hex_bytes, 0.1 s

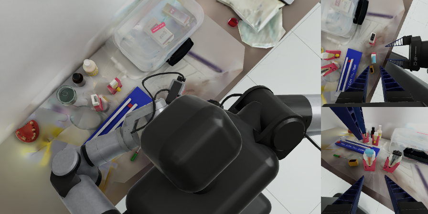R 104 1373 242, -83 46 31, 31 -7 95, 63. L 33 1281 233, 13 94 31, 92 0 -39, 33. Camera 1439, 0 98 19, 100 0 0

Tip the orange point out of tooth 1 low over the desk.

7FF7F68127DF83A8216258118037F680180F800ABB
